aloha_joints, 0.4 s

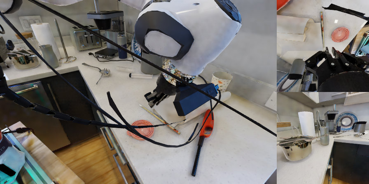R joints -34 25 -25 -92 33 95 -137, 423 -430 97, 16 43 -89, -93 37 1, 22. Camera 71 -605 410, 68 47 -56, 56 -83 -2
[-0.596, 0.436, -0.441, -1.605, 0.576, 1.657, -2.387, 0.26]

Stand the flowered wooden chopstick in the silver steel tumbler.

[-0.777, 0.731, -0.390, -1.171, 0.632, 1.418, -2.482, 0.25]
